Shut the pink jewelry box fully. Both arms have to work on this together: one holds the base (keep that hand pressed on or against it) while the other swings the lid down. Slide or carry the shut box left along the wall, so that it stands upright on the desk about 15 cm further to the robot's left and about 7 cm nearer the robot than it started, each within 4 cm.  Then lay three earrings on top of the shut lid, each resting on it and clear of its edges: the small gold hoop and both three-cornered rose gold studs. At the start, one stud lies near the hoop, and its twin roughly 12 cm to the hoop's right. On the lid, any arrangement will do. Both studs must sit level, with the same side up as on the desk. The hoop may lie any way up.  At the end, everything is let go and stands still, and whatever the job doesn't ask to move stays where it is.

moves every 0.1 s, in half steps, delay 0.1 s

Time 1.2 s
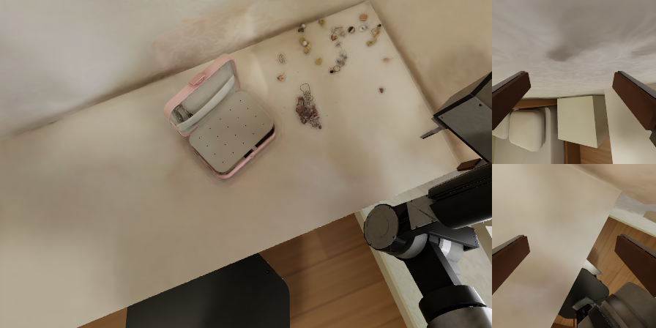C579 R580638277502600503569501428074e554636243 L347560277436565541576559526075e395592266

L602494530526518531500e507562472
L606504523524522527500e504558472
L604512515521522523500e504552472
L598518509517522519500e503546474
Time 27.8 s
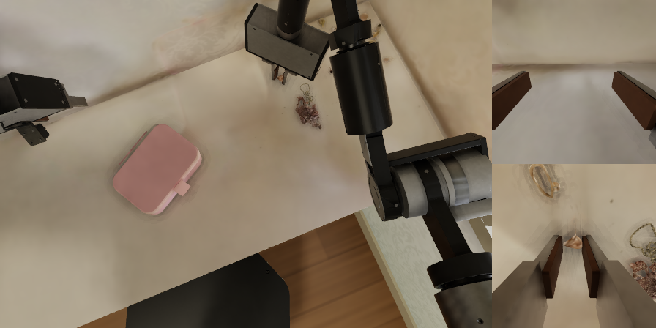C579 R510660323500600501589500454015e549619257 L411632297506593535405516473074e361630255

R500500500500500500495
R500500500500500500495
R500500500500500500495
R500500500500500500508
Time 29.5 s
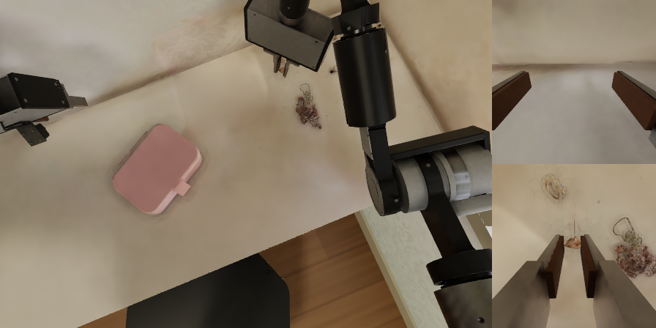C579 R509651322499600501590501455014e544616258 L411632297506593535405516473074e361630255

R270476378506420510500e400502465
R240468329507404513500e384498453
R279468318506414510500e394494452
R365478369503444506500e430494465
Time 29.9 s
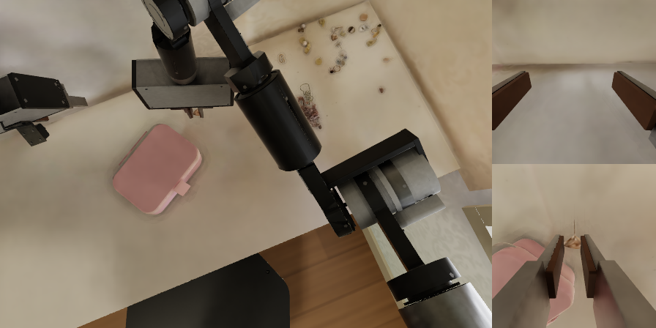C579 R462645294491600502599509513014e527616252 L411632297506593535405516473074e361630255

R450492449501478503500e472496484
R492500493
hold
hold
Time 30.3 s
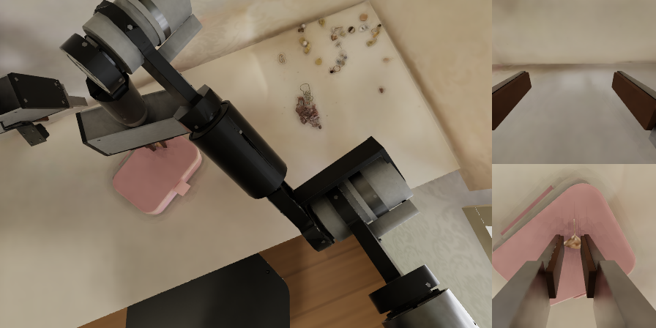C579 R451643282488599501595511530014e520615248 L411632297506593535405516473074e361630255

hold
R500506500
R500512500
R500514500
R500510500
R501508498
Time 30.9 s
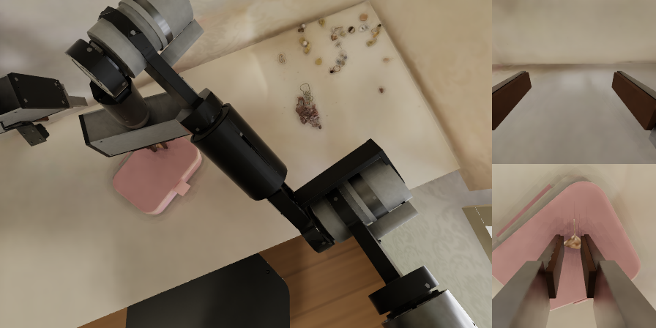C579 R451645282488599501595511530014e520616247 L411632297506593535405516473074e361630255

R500504500500500500514
R500500500500500500509
hold
hold
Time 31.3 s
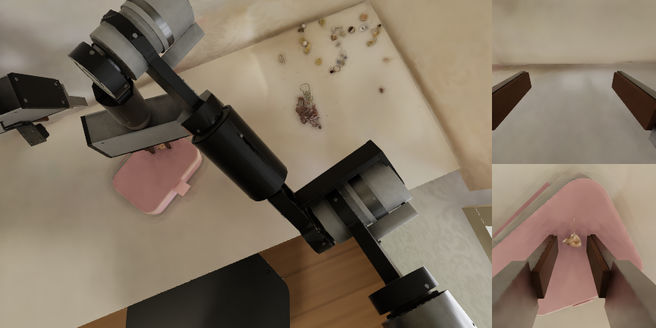C579 R451646282488599501595511530024e520617247 L411632297506593535405516473074e361630255

hold
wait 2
R500490500
R500478500
R499474502
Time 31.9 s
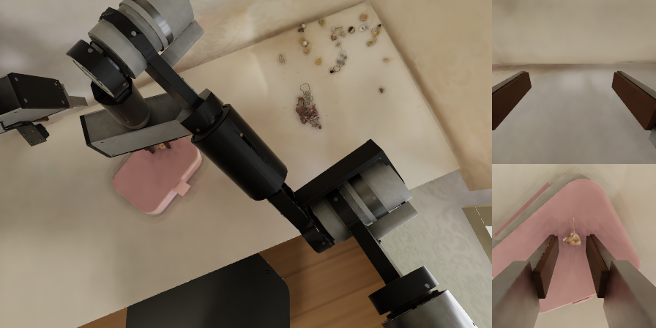C579 R451645282489599501595511530023e520616247 L411632297506593535405516473074e361630255

R499476502
R500486500
hold
hold
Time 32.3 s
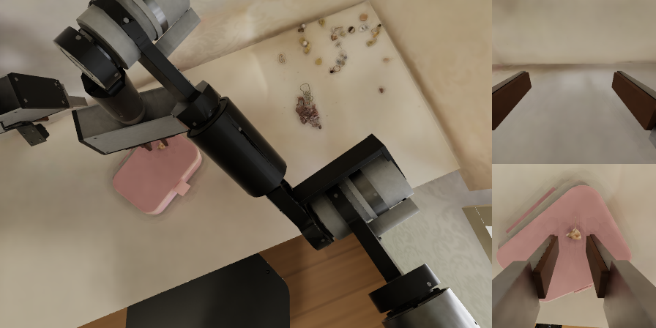C579 R451641282489599501595511530023e520614249 L411632297506593535405516473074e361630255

hold
R523508536503506499500e517504507
R594528622509516500500e559518522
R688550700517526498500e608534533
R760562719520532493500e635538532
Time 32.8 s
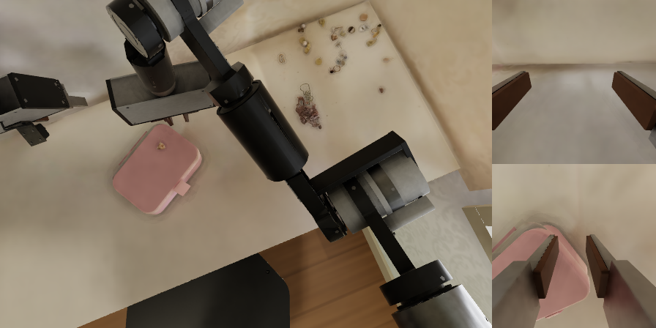C579 R466645301489599508597509523023e527616251 L411632297506593535405516473074e361630255

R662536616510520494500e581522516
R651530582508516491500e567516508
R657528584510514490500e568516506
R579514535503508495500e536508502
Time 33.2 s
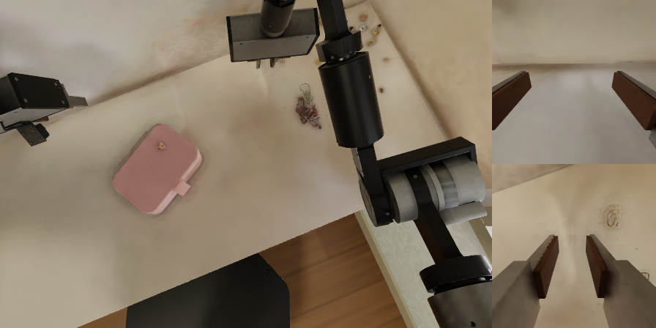C579 R506653330497598519600502508023e546621255 L411632297506593535405516473074e361630255

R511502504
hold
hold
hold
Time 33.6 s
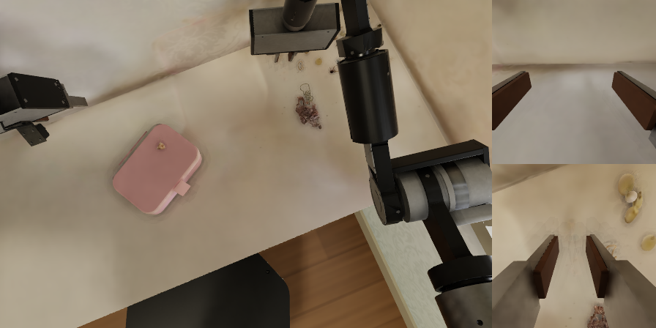C579 R512655333499598519600500506023e550622256 L411632297506593535405516473074e361630255

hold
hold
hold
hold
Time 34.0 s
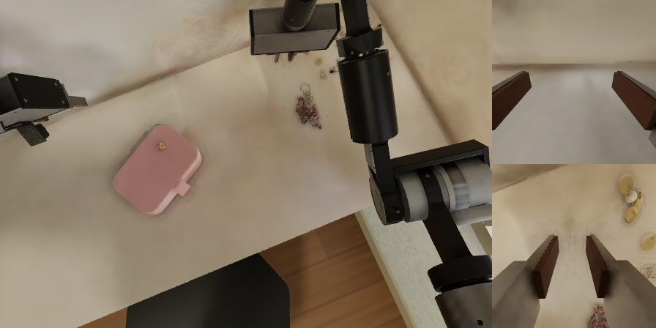C579 R512655333499598519600500506023e550622256 L411632297506593535405516473074e361630255

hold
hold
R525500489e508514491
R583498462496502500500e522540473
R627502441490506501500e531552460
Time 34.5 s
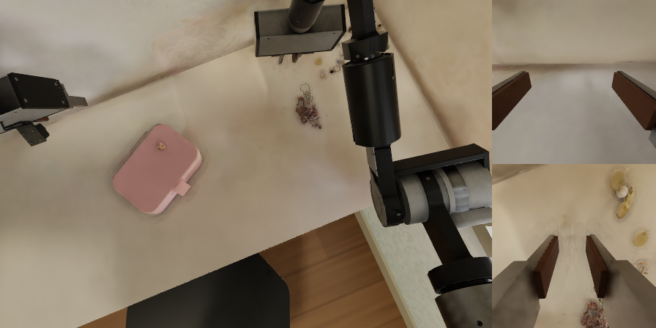C579 R517654330499598519600500507023e551624254 L411632297506593535405516473074e361630255

R605506449493508501500e526542466
R543506476e511518485
R507502495
hold
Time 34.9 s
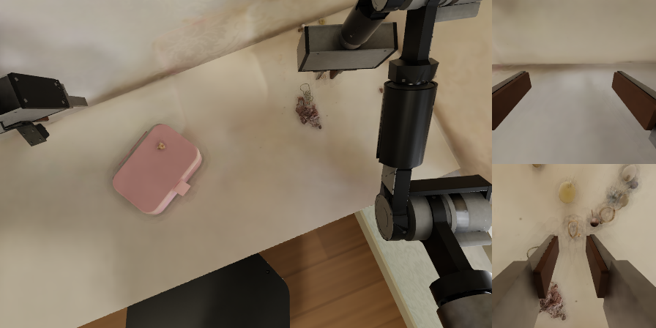C579 R533655322499599515600500503023e556631249 L411632297506593535405516473074e361630255

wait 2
R500508512500492500495
R501514519500484500495
R502510513500486500500
R502510505
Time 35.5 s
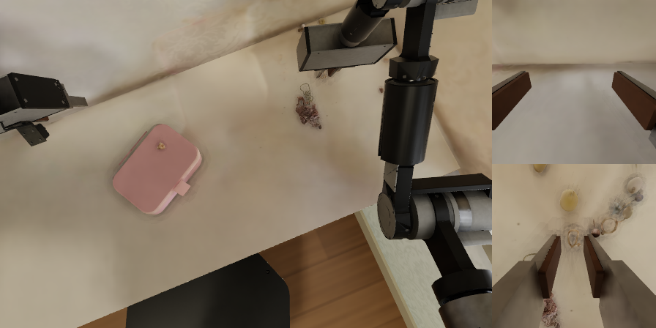C579 R534656324498599515599500510019e557631249 L411632297506593535405516473074e361630255

R499516502
R498514499
R501510498
R500504500498500499495
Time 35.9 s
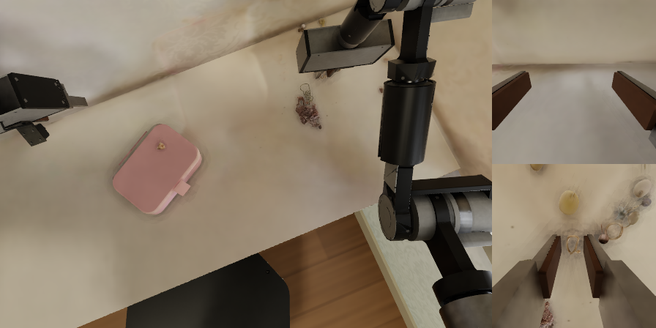C579 R534659325498599515599500512019e557631249 L411632297506593535405516473074e361630255

R500502500498500499495
R500500500500500500495
R500500500500502500495
R500500500500502500495
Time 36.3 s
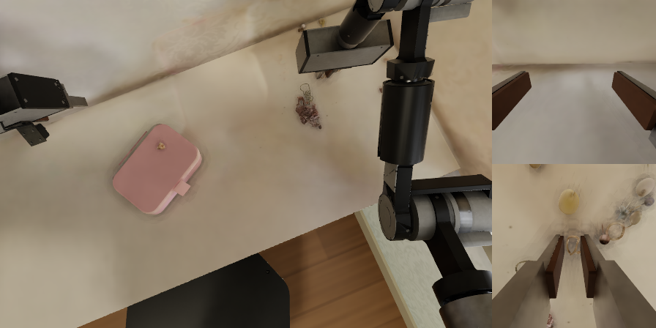C579 R534659325498599514599500512013e557631249 L411632297506593535405516473074e361630255

R500500500500500500495
R500500500500500500495
R500500500500500500495
R500500500500500500495
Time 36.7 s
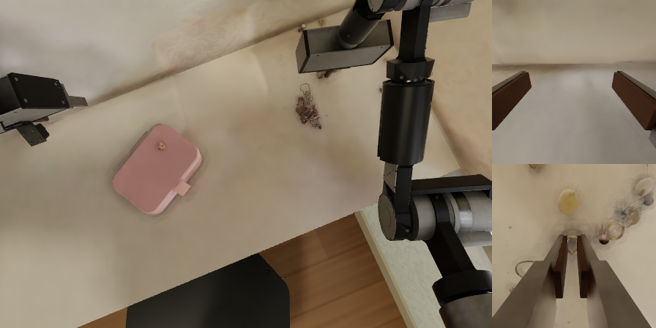C579 R534659325498599514599500511007e557631249 L411632297506593535405516473074e361630255

R500500500500500500495
R500500500500500500508
R500492500
R500484500
R500478500
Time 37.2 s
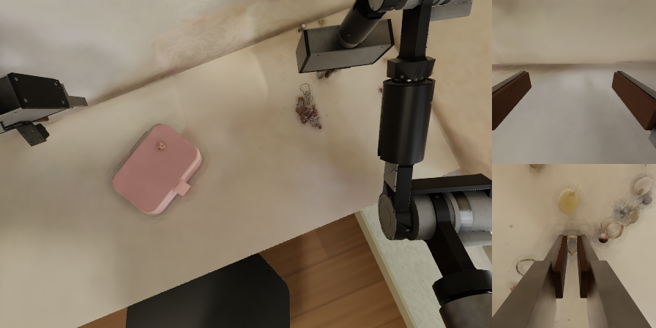C579 R534658325498599514599500511008e557631249 L411632297506593535405516473074e361630255

R500474500
R499472502
R499472502
R499478502e486492504
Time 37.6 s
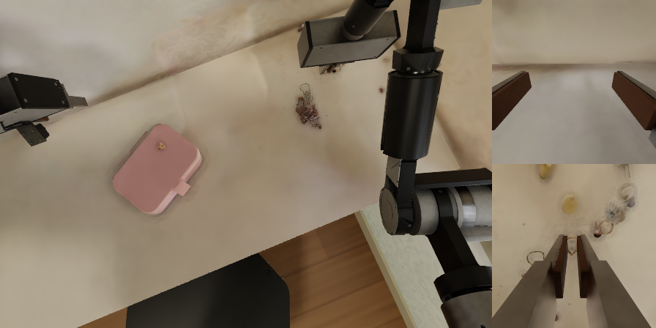C579 R534653325498599514599500512007e556629251 L411632297506593535405516473074e361630255

R502490501e488496500
hold
hold
hold
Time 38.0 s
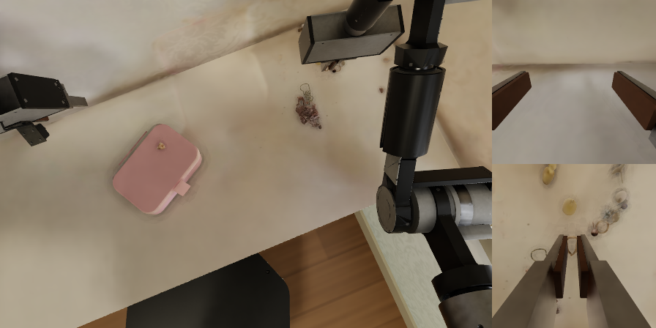C579 R534651325498599514599500511007e554628252 L411632297506593535405516473074e361630255

hold
R471496495501492503500e491500500
R394488480504470505500e468498496
R310480451508444507500e442496493
R255476409508426507500e423492486
R236476366508414507500e413490483
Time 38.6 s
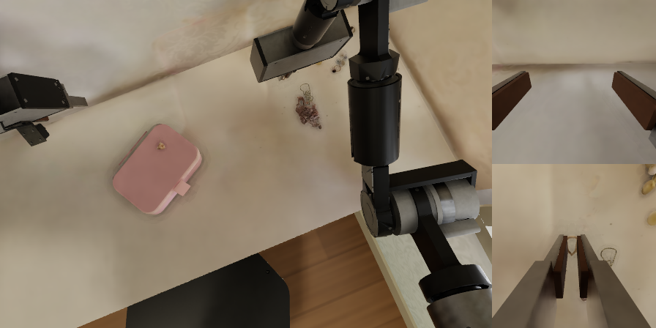C579 R503647316489598516591503542007e546627250 L411632297506593535405516473074e361630255

R252478333505412507500e413488479
R299486323503422504500e423486478
R358492345502438501500e439488482
R421496400500462500500e463492488
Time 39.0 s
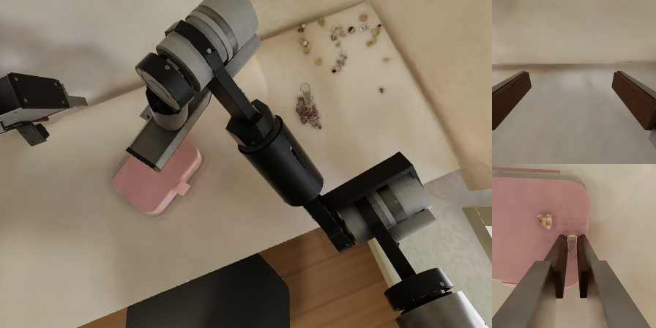C579 R455644281477597508550505587007e530625246 L411632297506593535405516473074e361630255

R472498464500486500500e486496497
R496500495
hold
hold
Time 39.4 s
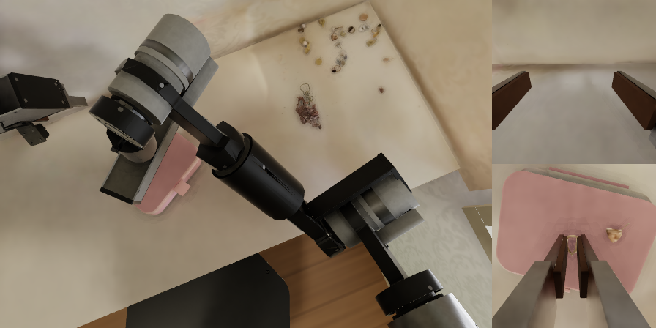C579 R448643273476597505539505592007e526624245 L411632297506593535405516473074e361630255

hold
R500508500
R500514500
R500512500
R500510500
R500508500
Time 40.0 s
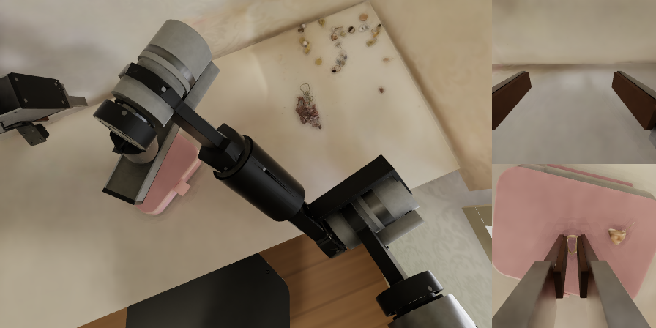C579 R448645273476597505539505592007e527625244 L411632297506593535405516473074e361630255

R500504500500500500514
R500502500500500500510
hold
hold
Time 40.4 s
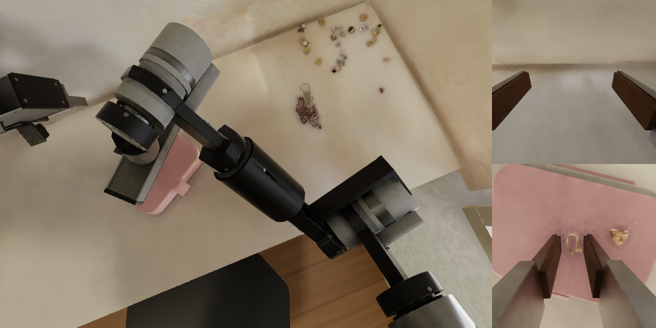C579 R448646273476597505539505592018e527625244 L411632297506593535405516473074e361630255

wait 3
R500488500
R500478500
R500474500500500500504
R500474500e500480516
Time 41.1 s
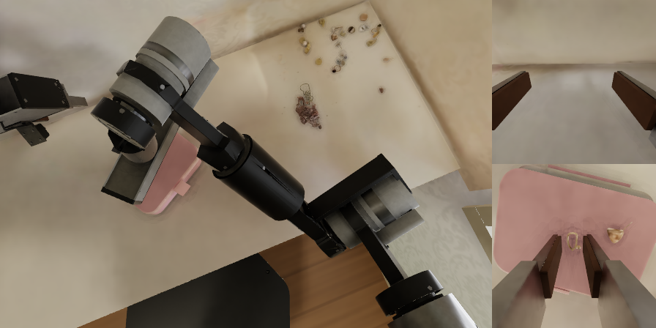C579 R449643273476597505539505592019e526624245 L411632297506593535405516473074e361630255

R499486502e504486514
R501496503
hold
hold
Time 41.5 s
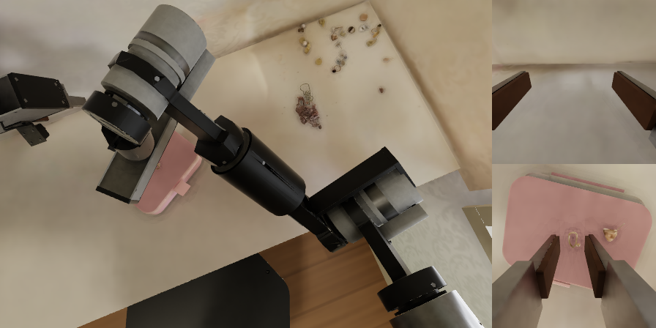C579 R448641273476597505539505592021e528622248 L411632297506593535405516473074e361630255

R524506543500512500500e515502506
R599520654504538497500e556502527
R710536760506562494500e604500544
R651524665503540495500e571500528
R701530656502544492500e584498526
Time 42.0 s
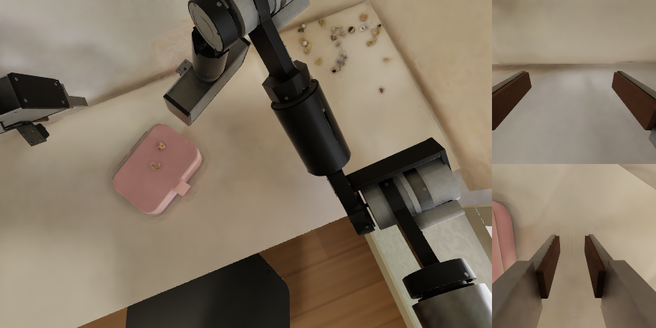C579 R474646307481597514564501577021e540622253 L411632297506593535405516473074e361630255

R664524624503536495500e565498518
R717528615500540491500e582496518
R802538635499552486500e606488523
R731528579499538490500e583490515
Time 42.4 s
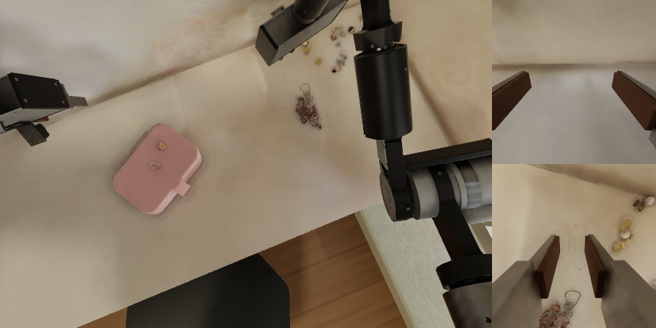C579 R521652337494598520585494553021e555621257 L411632297506593535405516473074e361630255

R588510524500514496500e532498504
R512502502
hold
hold
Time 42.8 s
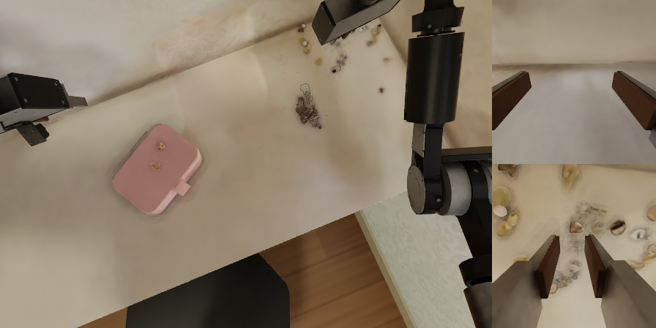C579 R542655344500598520590492542021e564620259 L411632297506593535405516473074e361630255

hold
R500502504496508503500
R501506507492516502500
R500504509492516502500
R499502506495510502500
R500502504495508502500
